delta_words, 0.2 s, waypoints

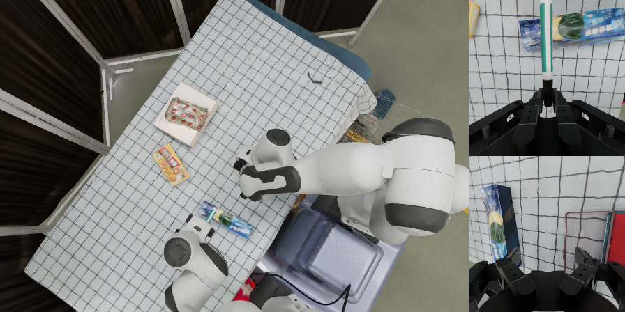R 43 1207 94, -22 91 -36, 49 42 76, 85. L -146 1151 -91, 0 100 0, 85 0 -53, 15. Camera 1283, -1 99 17, 100 1 0

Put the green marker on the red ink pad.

R right 5 up 20 away 4 tipnear 1 cw 3 tipright 1 open 1 L right 12 away 12 close 15
